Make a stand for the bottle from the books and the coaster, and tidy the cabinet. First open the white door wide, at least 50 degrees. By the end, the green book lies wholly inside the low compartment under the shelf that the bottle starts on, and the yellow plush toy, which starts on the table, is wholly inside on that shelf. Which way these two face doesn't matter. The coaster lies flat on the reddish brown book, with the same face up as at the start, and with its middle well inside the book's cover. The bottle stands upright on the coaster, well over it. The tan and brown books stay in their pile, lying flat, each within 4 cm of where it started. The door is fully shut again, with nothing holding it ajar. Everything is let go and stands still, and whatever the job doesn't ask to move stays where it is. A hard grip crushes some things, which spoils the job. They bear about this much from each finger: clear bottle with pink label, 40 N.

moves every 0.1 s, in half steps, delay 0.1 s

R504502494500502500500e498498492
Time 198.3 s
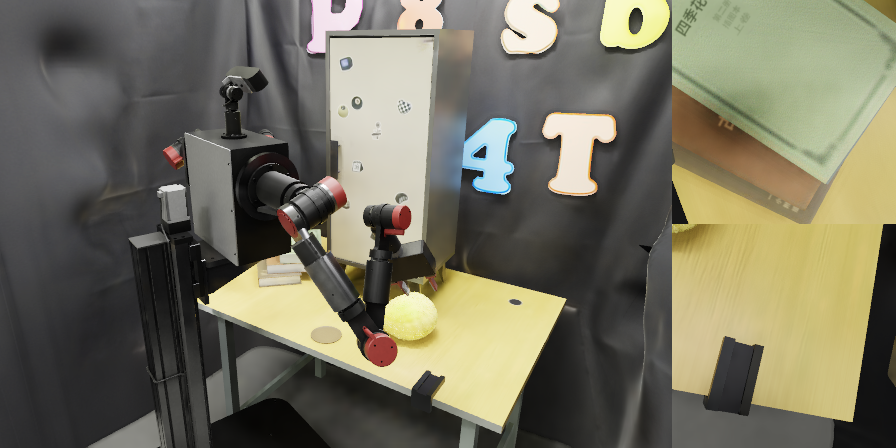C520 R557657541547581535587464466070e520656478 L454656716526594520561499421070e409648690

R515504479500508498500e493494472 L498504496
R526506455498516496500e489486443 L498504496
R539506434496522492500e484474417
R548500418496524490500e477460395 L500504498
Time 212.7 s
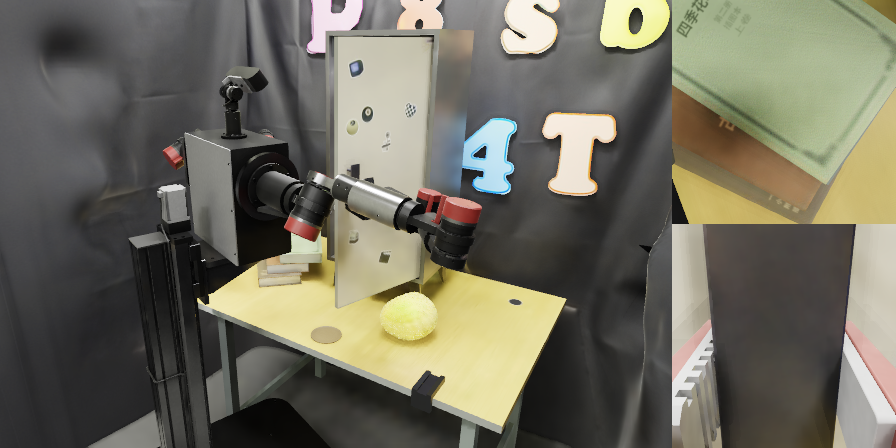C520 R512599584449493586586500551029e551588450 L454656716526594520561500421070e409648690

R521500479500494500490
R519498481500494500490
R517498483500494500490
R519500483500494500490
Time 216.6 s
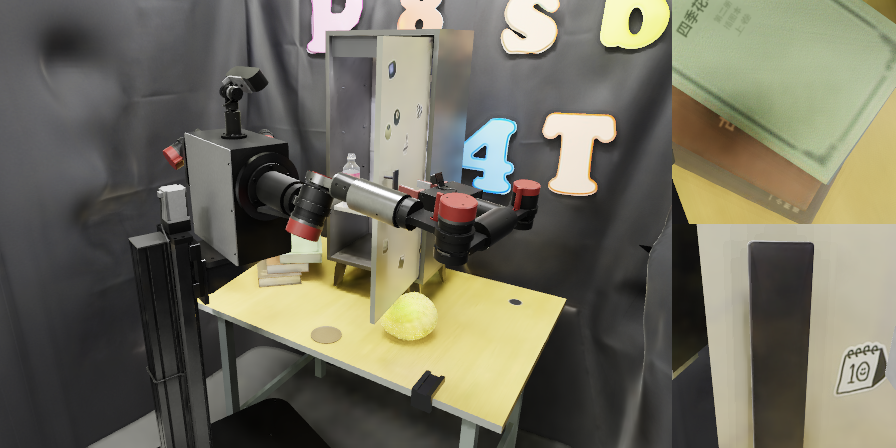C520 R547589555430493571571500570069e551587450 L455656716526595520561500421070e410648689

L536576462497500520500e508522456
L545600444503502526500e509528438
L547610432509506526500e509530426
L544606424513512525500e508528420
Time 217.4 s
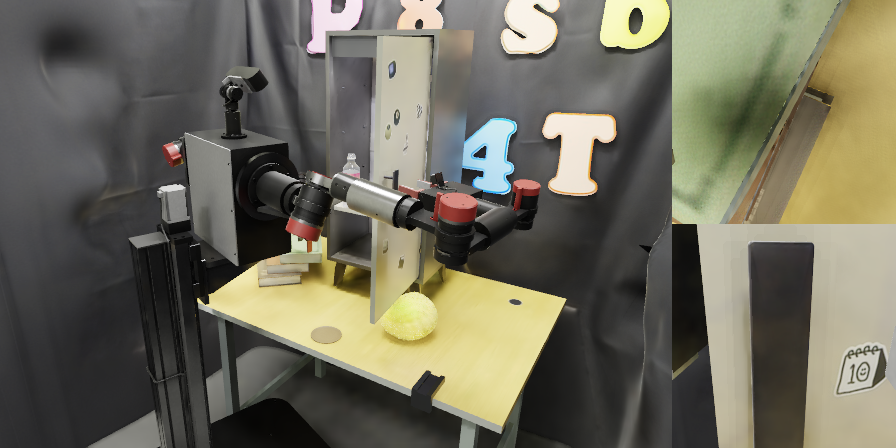C520 R547589555430493571571500570069e551587451 L470690693500595530548526416070e412657666

hold
hold
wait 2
L500504500502498502500e502500496
L496516502510498508500e505500486
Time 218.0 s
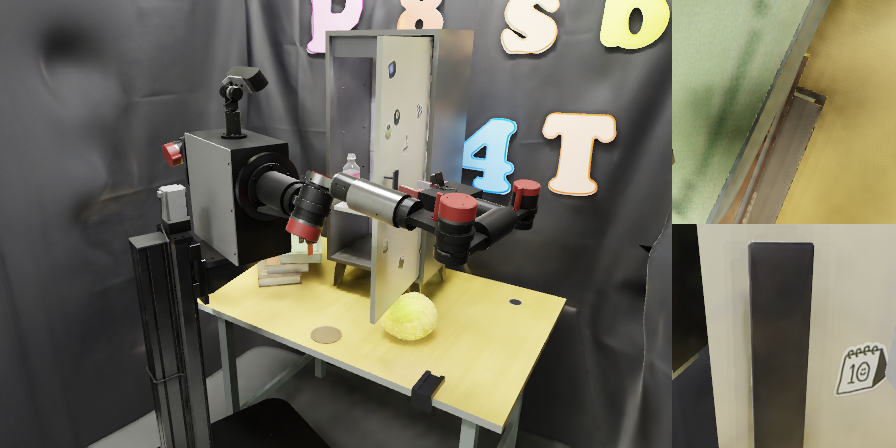C520 R547589555430493571571500570069e551587451 L470691693500595531548527417070e412657664

L492528502519498515500e505502474
L490532500527498519500e508502462
L492530498535502522500e510502454
L498522496543506522500e510500450
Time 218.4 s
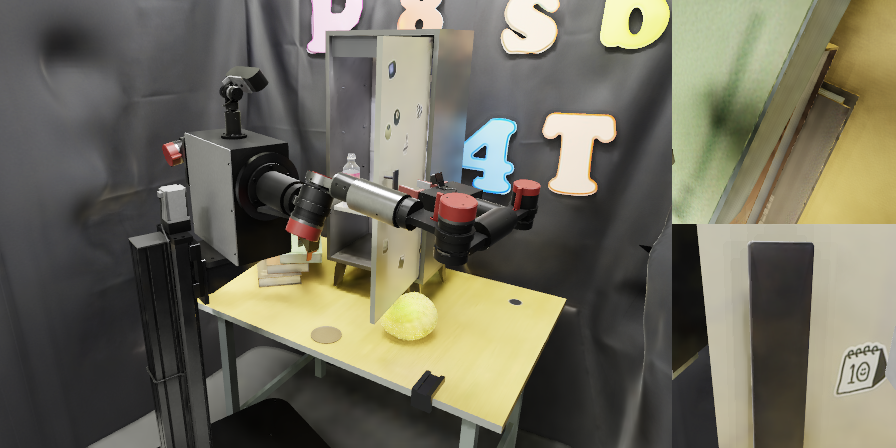C520 R547589555430493571571500570069e551587451 L469696693489588546545546423070e413658659

L504508490547512520500e510498446
L515496485545518518500e508496448
L523488479543520514500e508494452
L527482477538520510500e508494458
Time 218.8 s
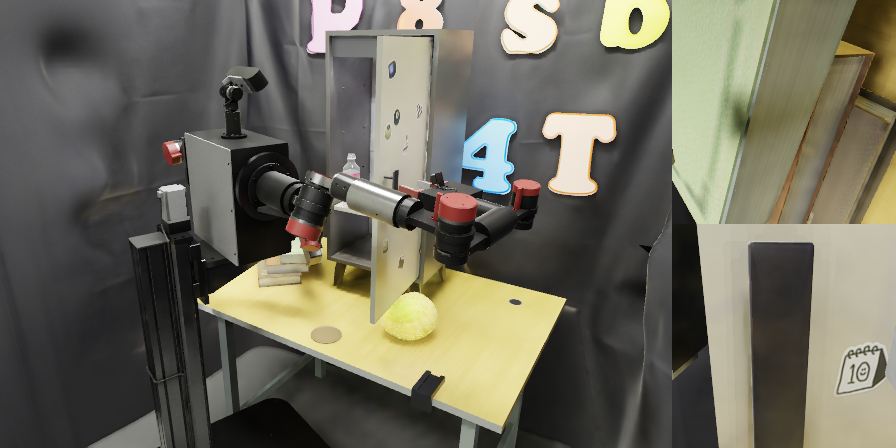C520 R547589555430493571571500570069e551587451 L471697691484562577528577443070e415658648

L525482479528516505500e505496468
L517488485516510503500e503496482
L506494492506504502500e502498492
hold
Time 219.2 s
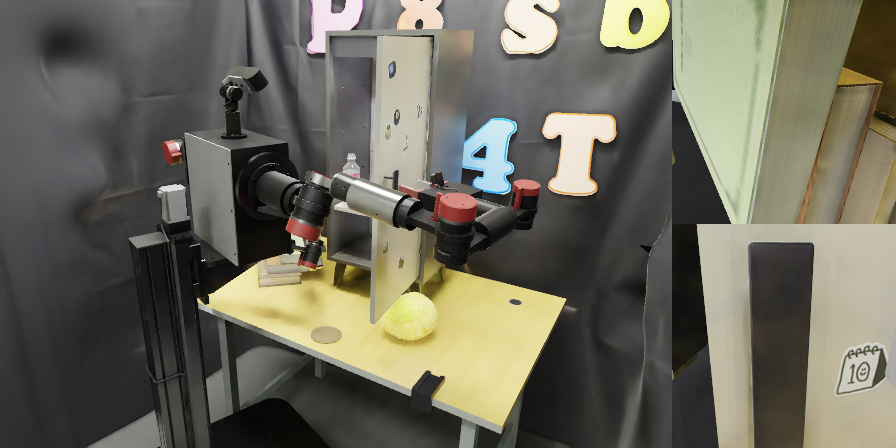C520 R547589555430493571571500570069e551587451 L474694688489551585521585452070e416657643

hold
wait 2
L500502508508504500500e494504504
L497508528530514503500e480512509
L498516540552528508500e465518516
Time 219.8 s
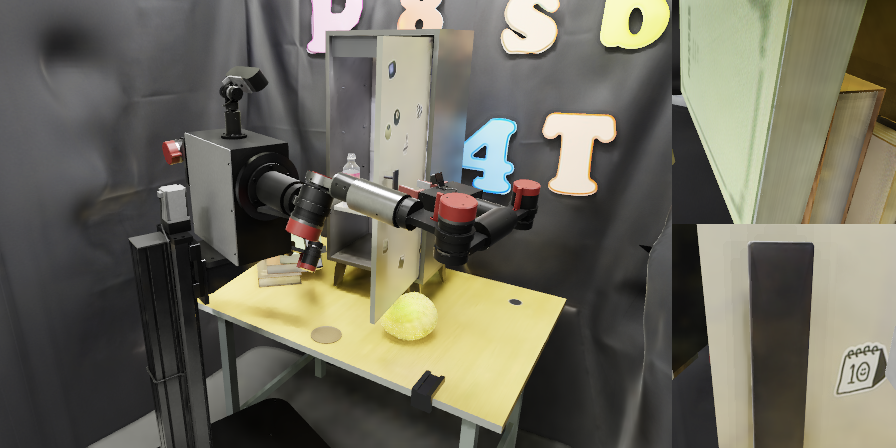C520 R547589555430493571571500570069e551587451 L475694689491545589520588457070e415657643

L502526534562542511500e455522522
L509534516557552513500e451522522
L508538498543550516500e457518520
L504530492526536511500e471512513
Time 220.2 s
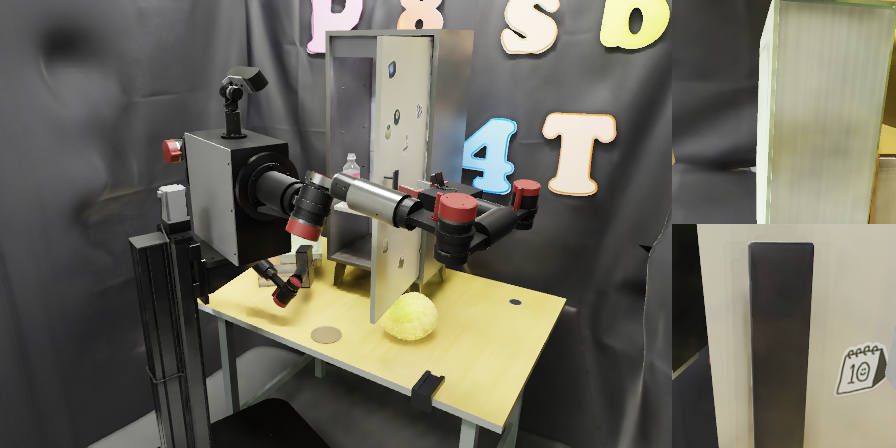C520 R547589555430493571571500570069e551587451 L476700695519507598504600492070e407661647

L502512496510514504500e488504505
hold
hold
hold
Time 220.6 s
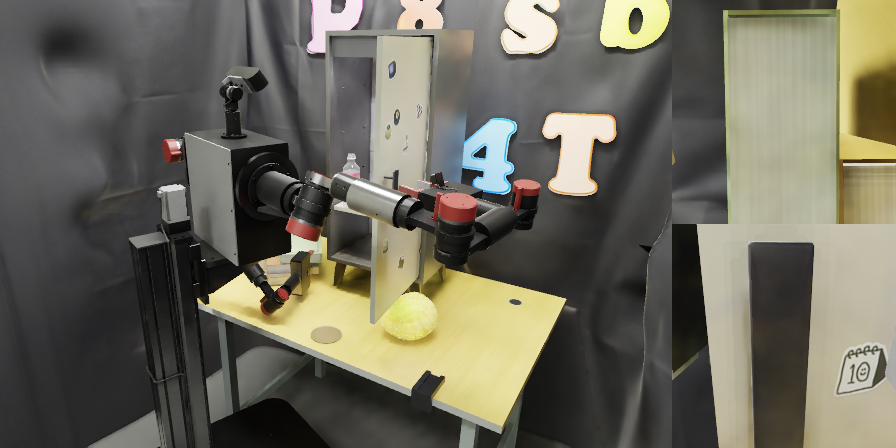C520 R547589555430493571571500570069e551587451 L476703694529500596500600500070e404663649

hold
L504500510
L507500522
L509500528
L509500528e494502502
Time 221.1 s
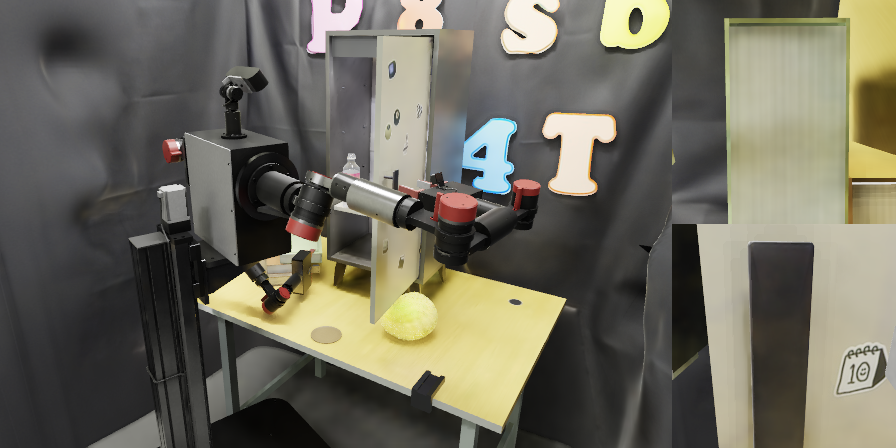C520 R547589555430493571571500570069e551587451 L478703697530500596500600500070e404662649

L509500524e492502498
L507500524
L509500526
L509500526
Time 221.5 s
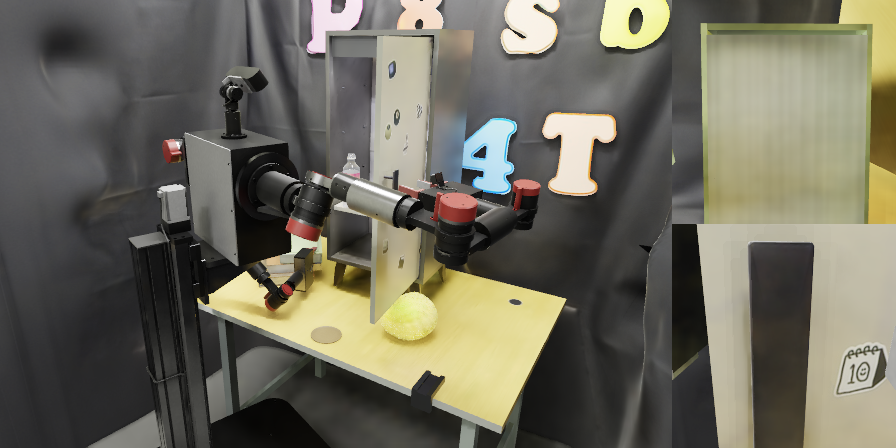C520 R547589555430493571571500570069e551587451 L479703702530500596501600500070e404662650

L509500526
L509500524
L507500520
L505498518
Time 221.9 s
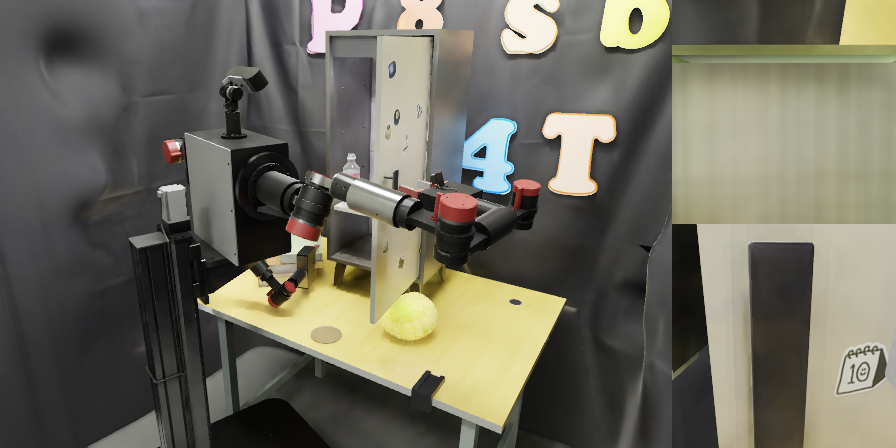C520 R547589555430493571571500570069e551587451 L481702707530500596500600500070e405662653

L504498510500502500460
L500500502500502500460
L500502500500500500460
L500502500500500500460
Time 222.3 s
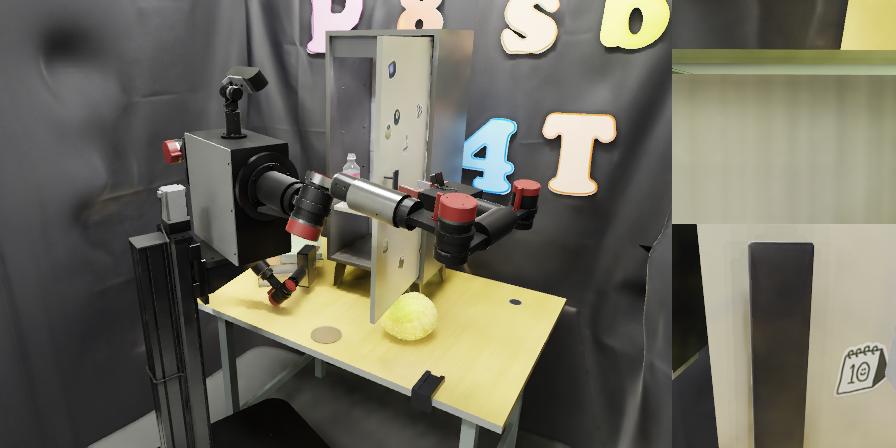C520 R547589555430493571571500570069e551587451 L482703709530500595501600500040e405662655

L500500500500500500461
L500500500500500500461
L500500500500500500461
L493478480
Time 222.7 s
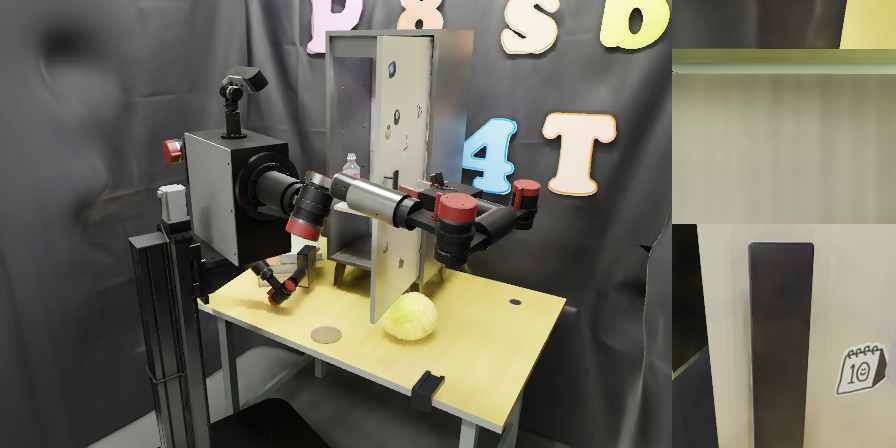C520 R547589555430493571571500570069e551587451 L482703709530500595501600500040e404662654

L486454457
L482448449e453514470
L482448449e458512464
L487472469
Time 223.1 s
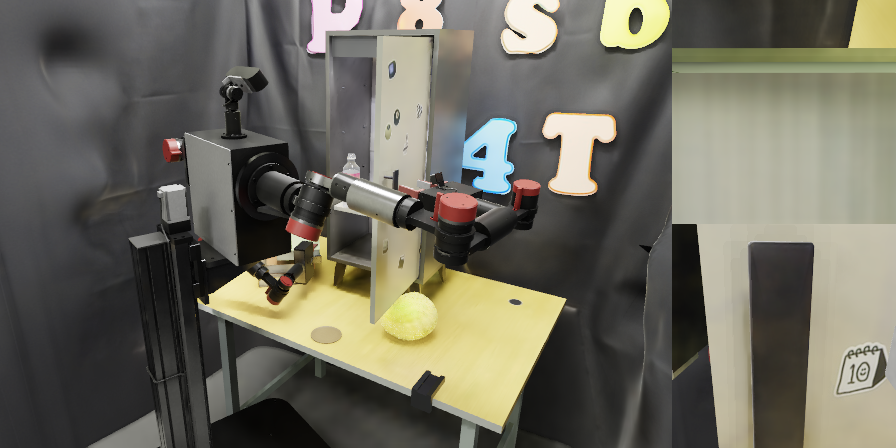C520 R547589555430493571571500570069e551587451 L479694701530501595502600498040e398664651

L496492492
hold
hold
hold
hold
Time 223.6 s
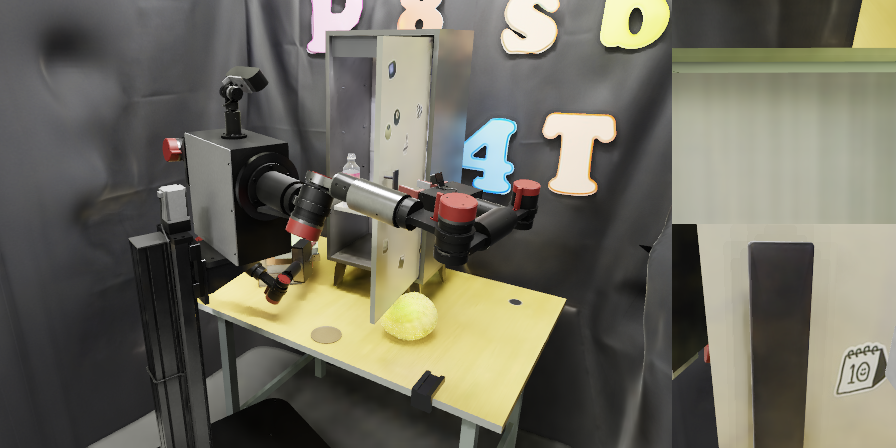C520 R547589555430493571571500570069e551587451 L478692698531501595502600498040e395665649

hold
hold
L497502488502504502490e488502499
L482506455506520502490e448510496
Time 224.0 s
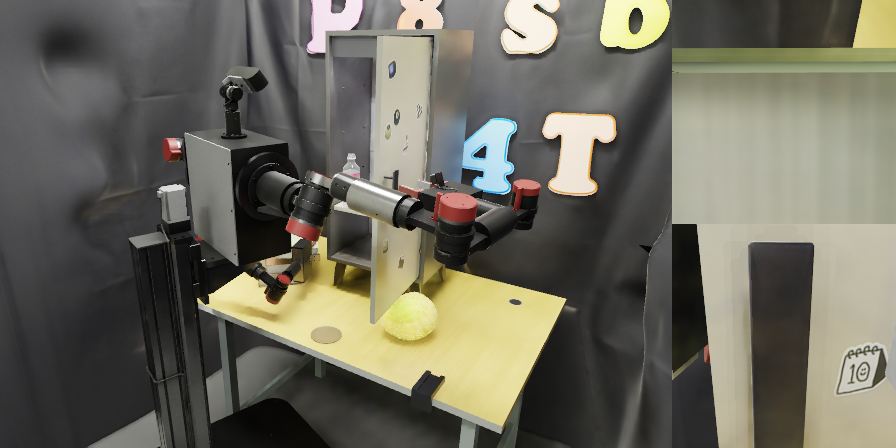C520 R547589555430493571571500570069e551587451 L478692698531501595501600499040e390665649

L462508410508538502490e396514495
L438508365506552504490e358508493
L420496332502558506490e338492492
L404482315498560504490e336476492
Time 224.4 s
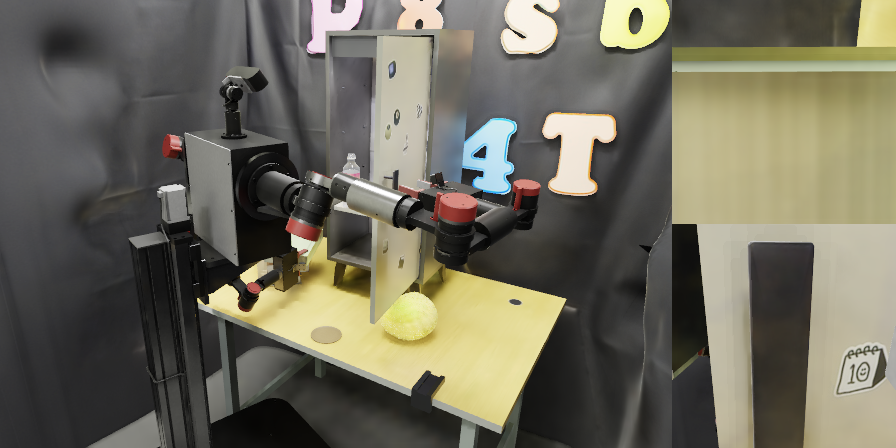C520 R547589555430493571571500570069e551587451 L467692671562498578499600503040e369665648

L400466323494554502490e354464495
L413460356494542502490e386462499
L442470411496526502490e430472499
L476488467498510500490e472488501
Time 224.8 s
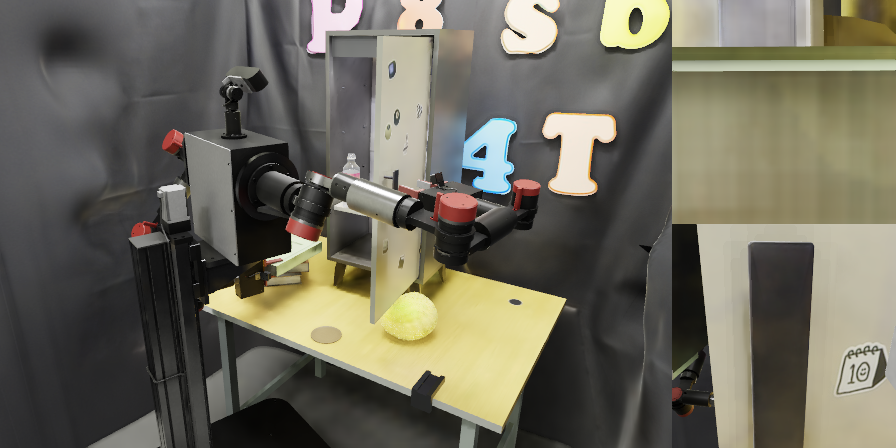C520 R547589555430493571571500570069e551587451 L451686643582501557499600500040e346660647

L496498496
hold
hold
hold
